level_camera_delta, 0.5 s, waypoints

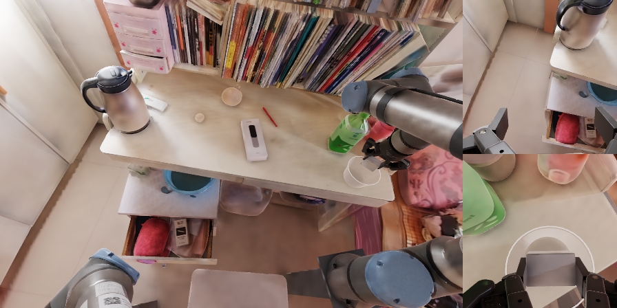R 549 650 379, 15 97 19, 77 1 -64, 48. L -454 355 246, -6 88 47, 98 -2 18, 88. Camera 770, 6 86 51, 100 -7 0

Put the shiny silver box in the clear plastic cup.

R503560500500499500460
